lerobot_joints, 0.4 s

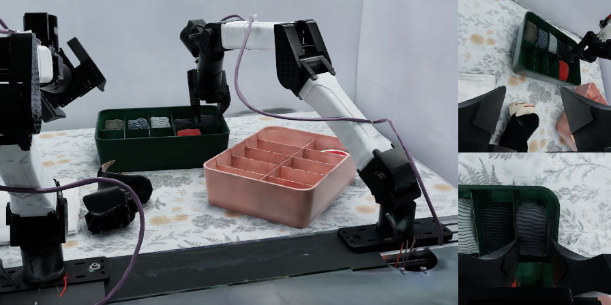R joints 27 145 139 -51 18 26, 545 -72 83, 60 -5 -80, -7 -100 1, 44. L joints -6 53 38 -6 7 -33, 324 235 208, 91 -21 -36, 1 -85 53, 89. Camera -862 207 539, 91 -21 -36, -23 -97 0
{"right_j1.pos": 27.0, "right_j2.pos": 145.4, "right_j3.pos": 139.1, "right_j4.pos": -51.4, "right_j5.pos": 18.0, "right_j6.pos": 25.6, "right_grip.pos": 50, "left_j1.pos": -6.3, "left_j2.pos": 53.4, "left_j3.pos": 38.4, "left_j4.pos": -6.0, "left_j5.pos": 6.9, "left_j6.pos": -32.6, "left_grip.pos": 100}

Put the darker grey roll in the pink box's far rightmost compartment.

{"right_j1.pos": 26.6, "right_j2.pos": 148.7, "right_j3.pos": 141.7, "right_j4.pos": -52.9, "right_j5.pos": 17.6, "right_j6.pos": 25.5, "right_grip.pos": 49, "left_j1.pos": -6.3, "left_j2.pos": 53.4, "left_j3.pos": 38.4, "left_j4.pos": -6.0, "left_j5.pos": 6.9, "left_j6.pos": -32.6, "left_grip.pos": 100}
